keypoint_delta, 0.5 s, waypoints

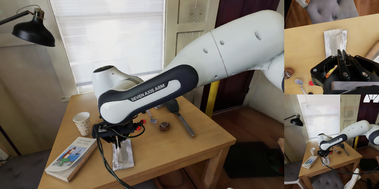R -132 459 408, 0 100 -1, -99 0 -16, 9. Camera 536, -3 47 88, 100 6 0

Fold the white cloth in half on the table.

R487533500479500500496498503
